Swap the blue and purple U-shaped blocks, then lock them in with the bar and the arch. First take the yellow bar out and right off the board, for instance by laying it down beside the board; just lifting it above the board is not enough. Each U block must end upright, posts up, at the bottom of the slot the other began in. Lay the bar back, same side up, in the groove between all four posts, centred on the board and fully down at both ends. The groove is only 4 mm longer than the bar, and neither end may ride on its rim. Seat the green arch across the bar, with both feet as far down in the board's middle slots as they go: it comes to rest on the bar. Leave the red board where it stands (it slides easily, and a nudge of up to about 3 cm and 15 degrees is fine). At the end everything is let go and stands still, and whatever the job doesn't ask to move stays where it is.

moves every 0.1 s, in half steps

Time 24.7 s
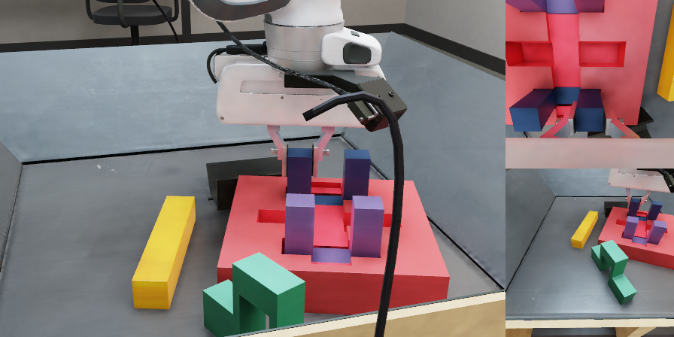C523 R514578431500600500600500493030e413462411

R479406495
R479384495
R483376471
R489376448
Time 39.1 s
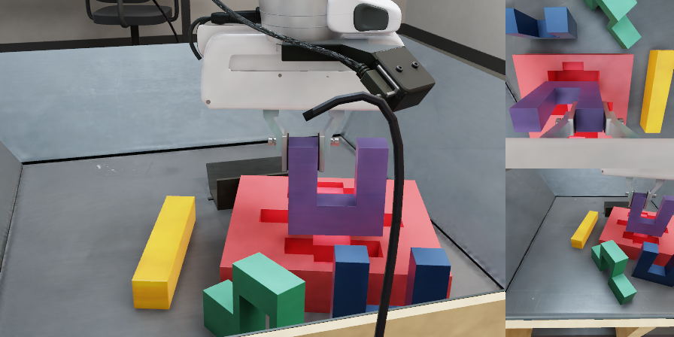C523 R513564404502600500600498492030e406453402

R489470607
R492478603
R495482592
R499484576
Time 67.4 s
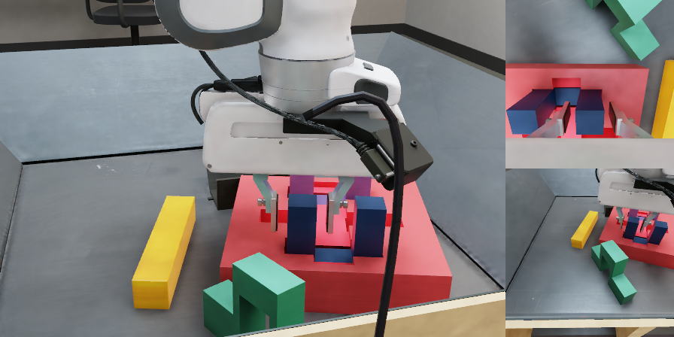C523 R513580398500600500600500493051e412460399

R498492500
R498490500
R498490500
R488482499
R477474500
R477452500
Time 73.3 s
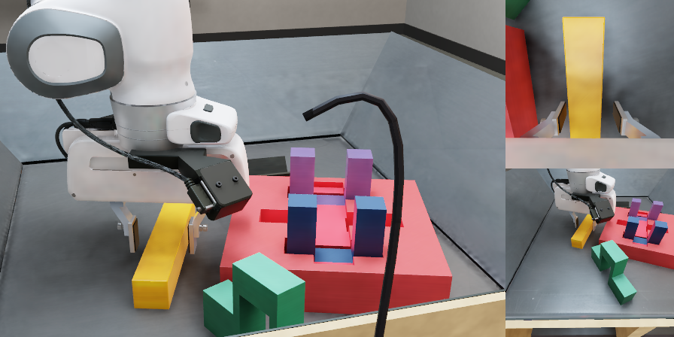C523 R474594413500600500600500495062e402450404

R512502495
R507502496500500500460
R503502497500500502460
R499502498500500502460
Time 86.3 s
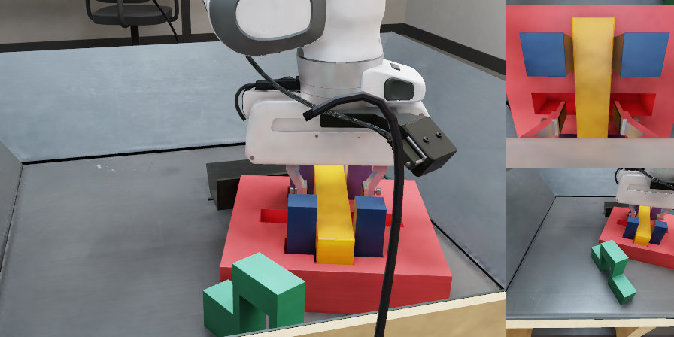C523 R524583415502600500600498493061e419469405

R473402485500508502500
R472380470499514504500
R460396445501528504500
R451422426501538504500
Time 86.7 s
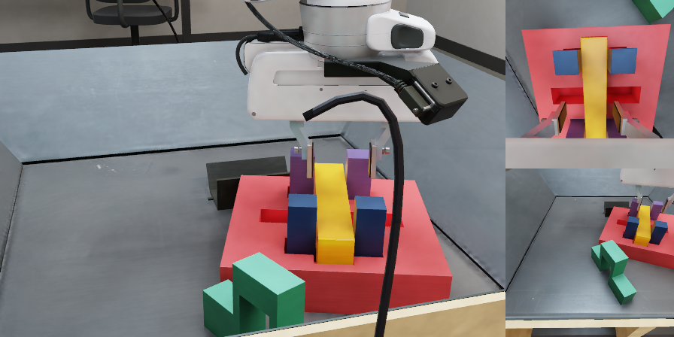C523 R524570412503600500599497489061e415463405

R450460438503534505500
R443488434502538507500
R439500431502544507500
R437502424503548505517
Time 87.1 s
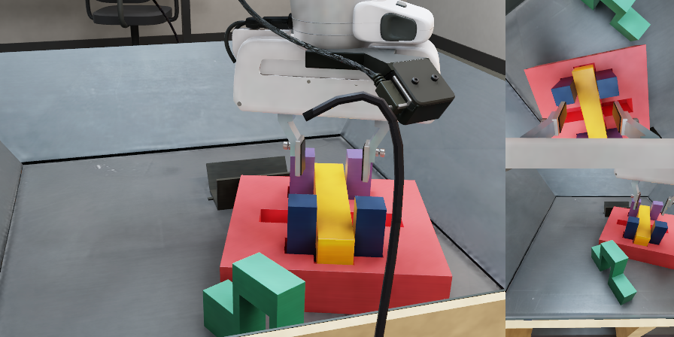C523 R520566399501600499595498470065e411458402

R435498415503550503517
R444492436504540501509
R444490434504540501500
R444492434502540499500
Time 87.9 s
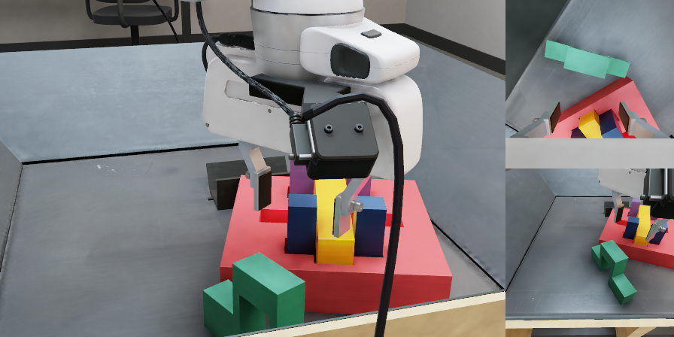C523 R510567378500600499579500438077e407454397

R458498461502536499500
R461498467502538499500
R466498479502532499500
R468500480502526499500
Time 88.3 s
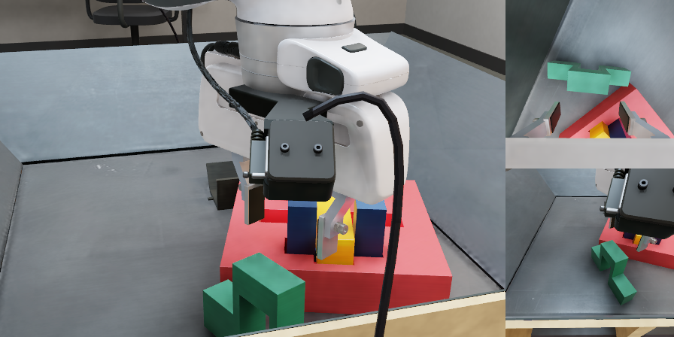C523 R508568372499600499569499428077e406454396

R470500482502520499500
R470500482504518499500
R470500486504514499500
R474502489502512499500
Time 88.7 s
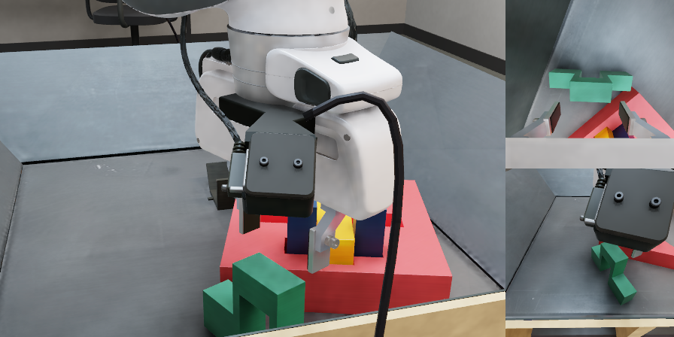C523 R506569369499600499566500425077e406454395

R475504492502510499500
R475506494502508499500
R477506494502508499500
R480504497502508499500
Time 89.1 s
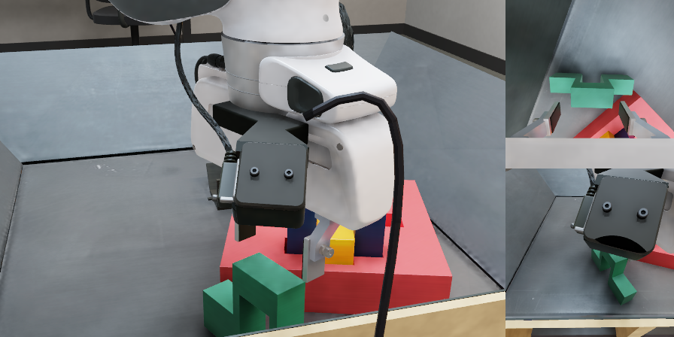C523 R505570367499600499565500424077e406454395

R482502499502506499500
R485500500502506499500
R485502502502506499500
R485502502502506499500
R487502503502506499500
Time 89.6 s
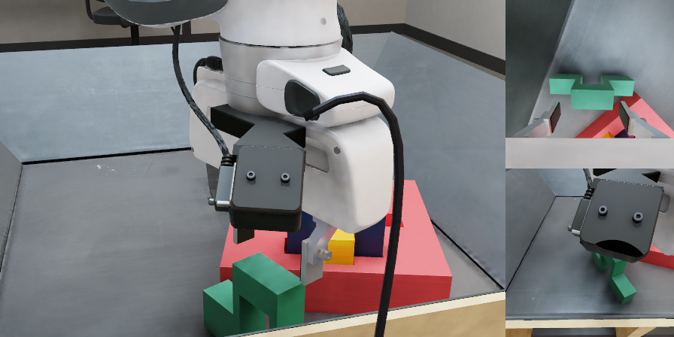C523 R505571367499600499564500423077e406454395

R487502501502506499500
R489500501
R493496502
R497496503
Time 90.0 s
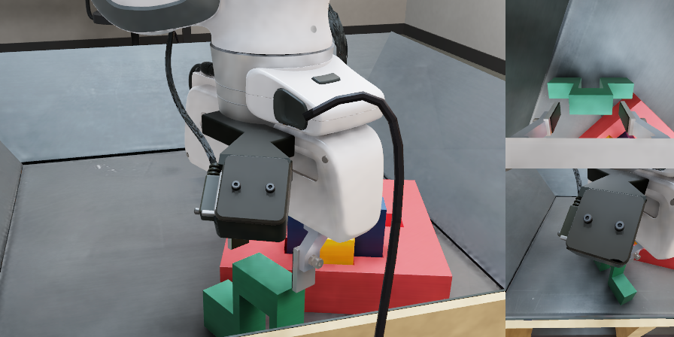C523 R503571367500600500562500422077e406453394

R500494506
R500496506
R500496506
R501496504
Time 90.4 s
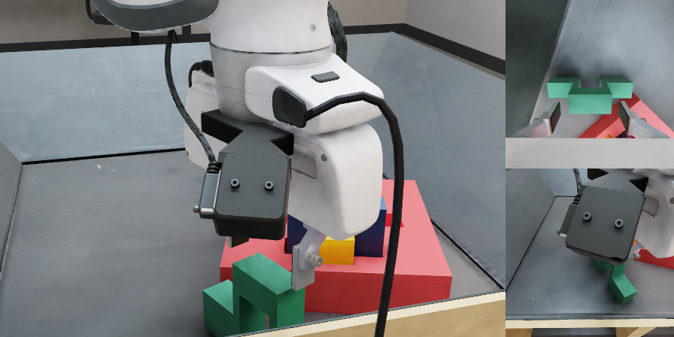C523 R503571367500600500562500422077e405453394

R501496504
R500498502
hold
hold
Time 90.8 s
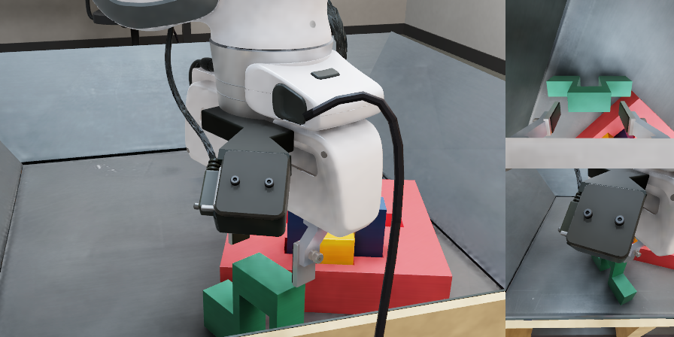C523 R503571368500600500562500422077e405453394

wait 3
R502516499
R502530499
R502532499
R505538497
R509542498
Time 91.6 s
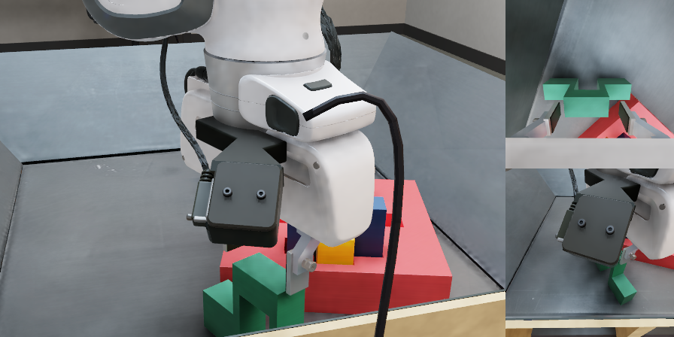C523 R502573368500600500562500422077e406453394

R511542497
R511542497
R511534497
R511532497
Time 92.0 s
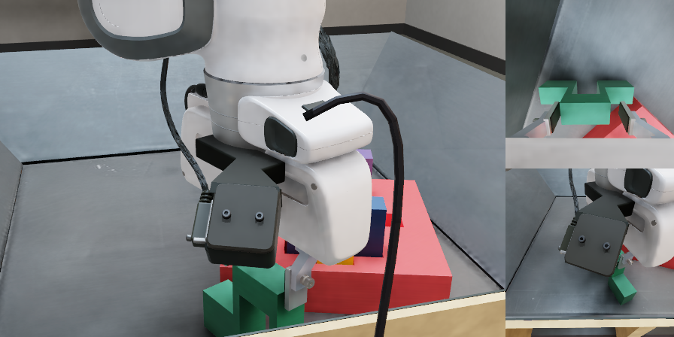C523 R502577368500600500562500422077e407455394

R511530497
R511528497
R510526494
R510522494
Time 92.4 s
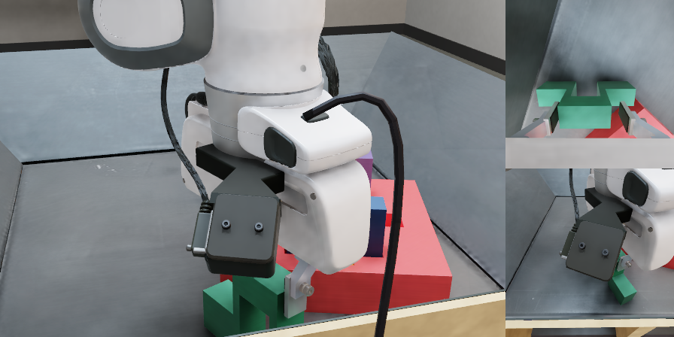C523 R502579368500600500562500421077e408456394

R512518495
R511516497
R511516497
R511514497
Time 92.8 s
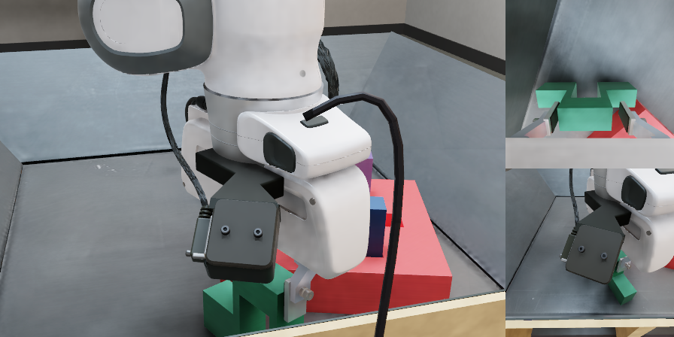C523 R502579368500600500562500421078e408456394

R511512497500498500460
R511506497500496500460
R509500498500496500460
R504500499500498500460
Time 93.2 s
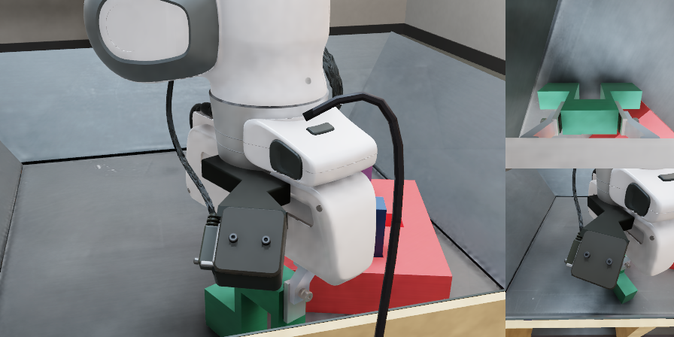C523 R503581368500600500562500422061e409457394

R500500498500498500460
R498500500500498502460
R498504500
R498506500
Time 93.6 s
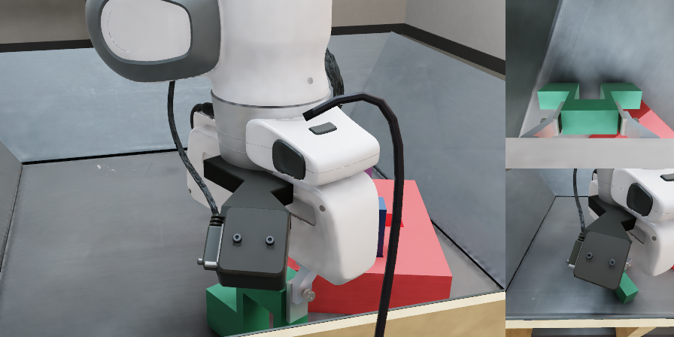C523 R504581368501600500563500422061e409457394

R498506500
R496506499
R496506499
R496506499
R496506499
R496506499
R496506499
R496506499
R487494501
R479482503
R477460502
R477436502
R477408502
R477384502
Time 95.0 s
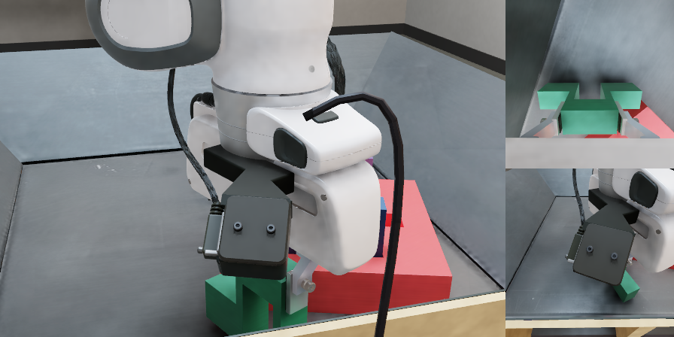C523 R504578368500600501563500422061e409456394

R482374512500494500490
R486376521498488500490
R502380548498476501490
R517382572496464501490
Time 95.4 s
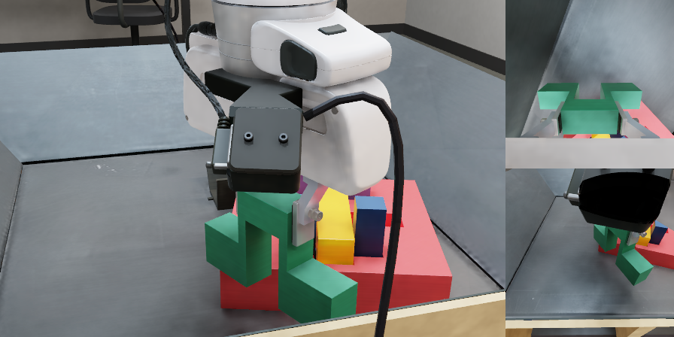C523 R505562371501600503568501426061e402450395

R529396590495456503490
R534406595494452500490
R530432592494452500490
R525452587494452500490
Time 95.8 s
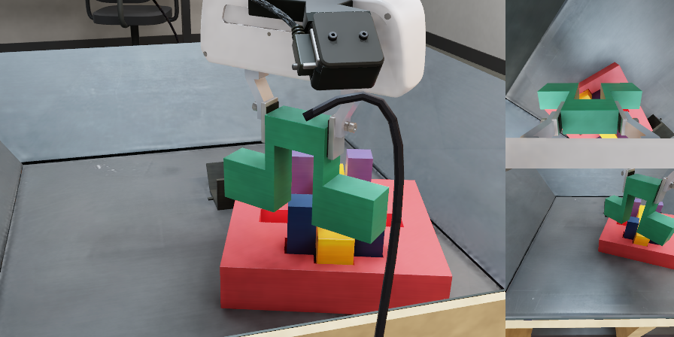C523 R512551386501600503583501444061e401449398

R514470559493464502490
R514480559493466502490
R520486561493464502490
R518488550493470502490
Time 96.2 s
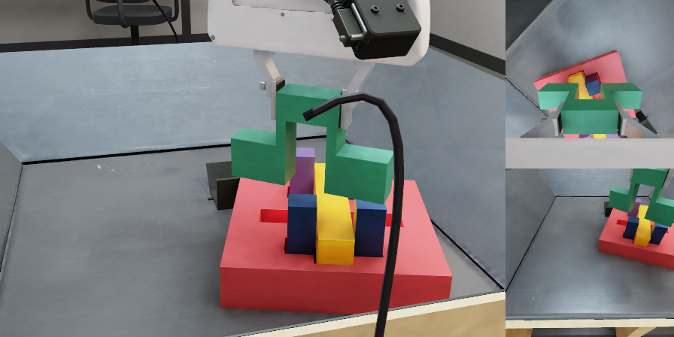C523 R514549396501600504592501460061e402450400

R524490560491468502490
R526488567491464502490
R523488557492470500490
R524496560494468500490
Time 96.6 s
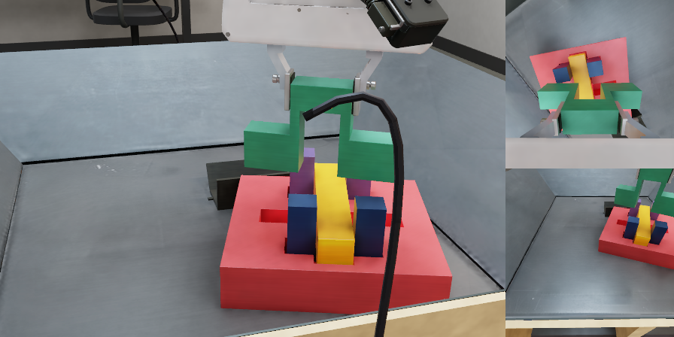C523 R518549405500600504597501474061e404452402

R522504553492468500490
R517506539491472502490
R513516528491480502490
R510520517492486500490
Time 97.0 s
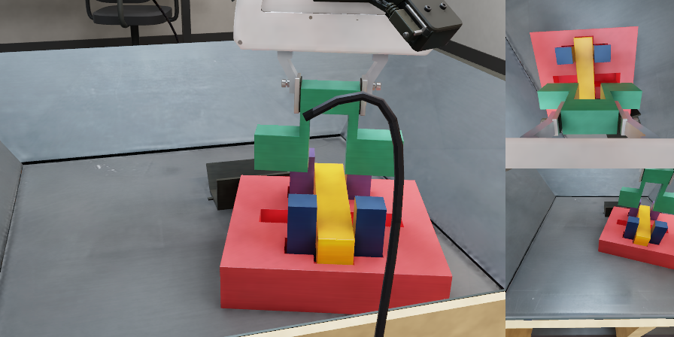C523 R521553413500600504599501488061e408455404

R506520510494490500490
R506518508492492498490
R507508506492494498490
R507504504493494496490
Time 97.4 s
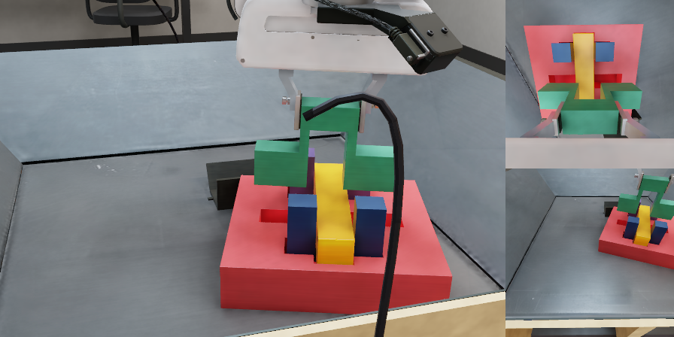C523 R521558414498600504600502491061e410457404

R507500504493496496490
R506502501493496496490
R506500501493498496490
R506498501493498496490
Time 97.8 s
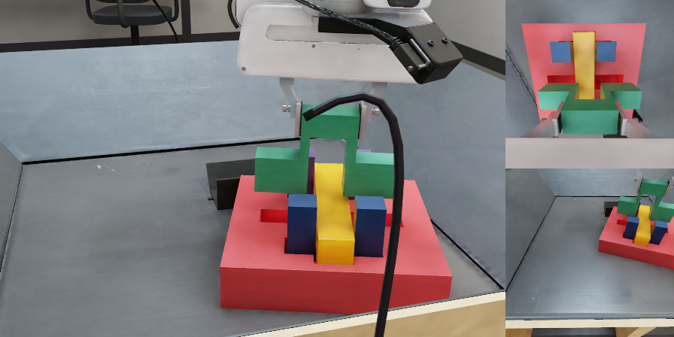C523 R521560414498600504600502492061e411458404

R506494501493498496490
R506490501493498494490
R508488502493498494490
R506488501493498494490
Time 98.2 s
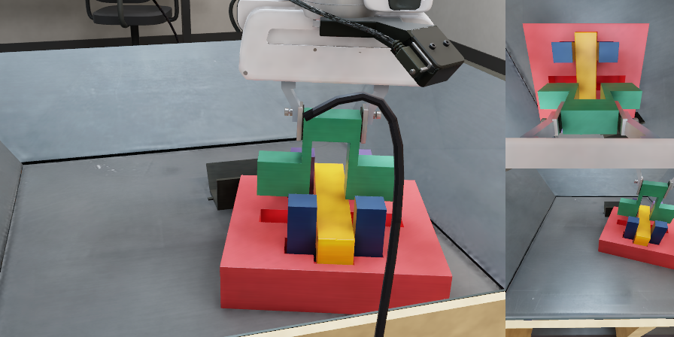C523 R522561414499600503600501493061e411459404

R503490503495498497490
R501492502
R500494500
R499496498
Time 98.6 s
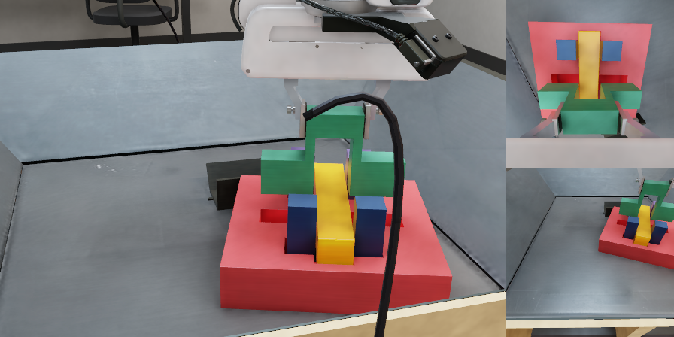C523 R522560415500600501600500494061e411459405

R499498498
R499498498
R499498498
R499498498
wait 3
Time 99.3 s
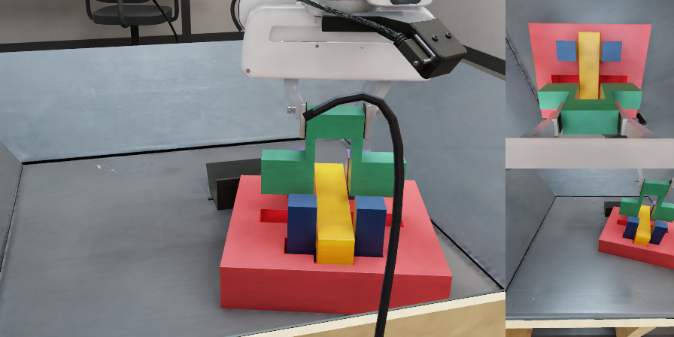C523 R522560415500600501600500493061e411459405

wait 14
R499506498
R501510496
R501512496
R501516496
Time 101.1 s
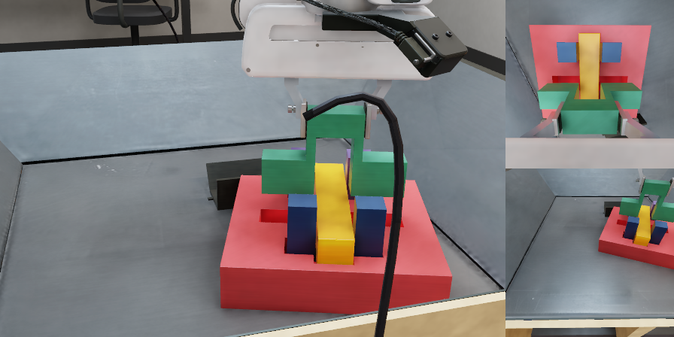C523 R522560414500600501600500493061e411459405

R502516499
R502518499
R504516499
R504516499
R504514499
R504514499
R504514499
R504510499
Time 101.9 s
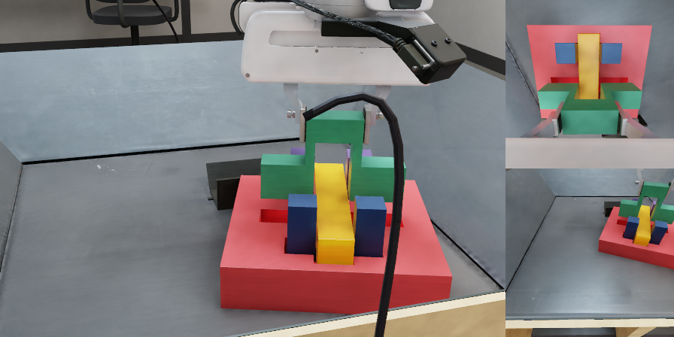C523 R522561414500600501600500493061e411459405

R504506499
hold
R502496499
R502496499
R502496499
R502496500
R502496500
hold
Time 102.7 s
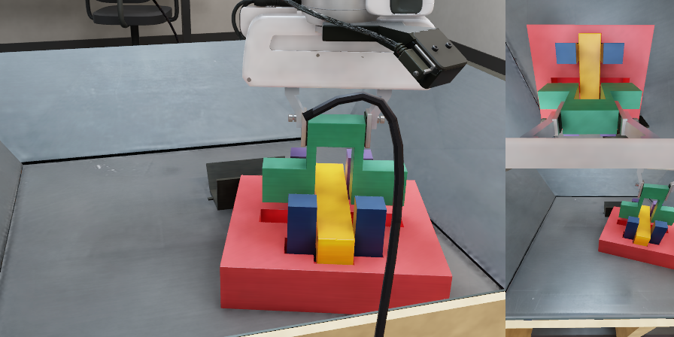C523 R523562414500600501600500493061e412460405

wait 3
R498506500
R498512500
R498514500
R498520500500500502490
R500524500
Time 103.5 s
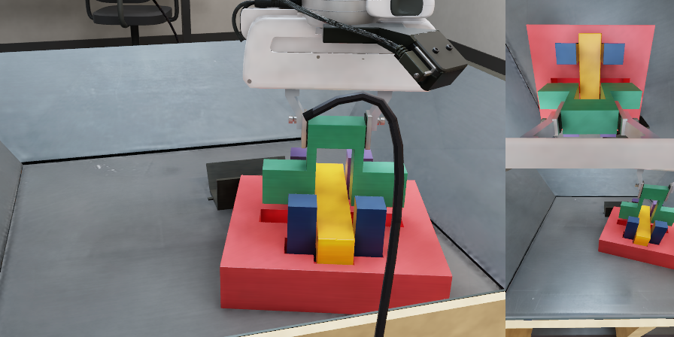C523 R523563414500600501600500493061e412460405

R500522500
R502524500
R504524501
R504522501
